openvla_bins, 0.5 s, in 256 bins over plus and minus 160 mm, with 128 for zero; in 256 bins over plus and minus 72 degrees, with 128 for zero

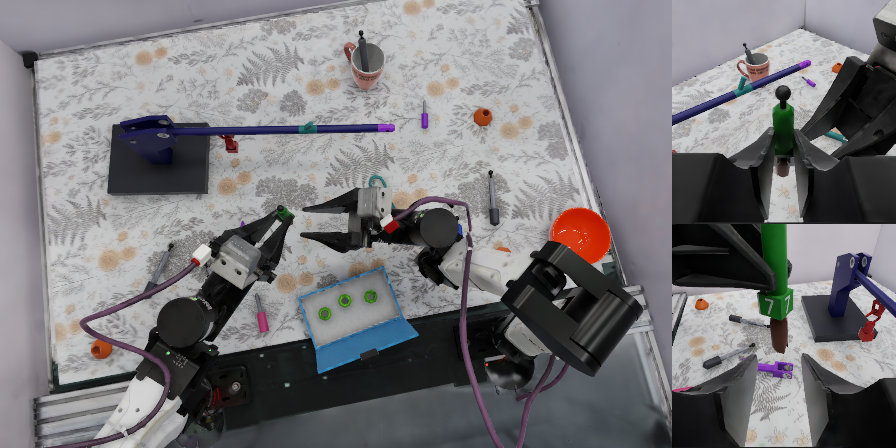R -44 -4 712, -98 -10 -16, 7 -98 17, 37. L -81 -10 649, 56 -82 10, 83 55 -10, 15. Camera 883, 0 -18 -98

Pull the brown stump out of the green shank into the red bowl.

121 127 129 130 128 129 102 128 128 128 128 128 128 0
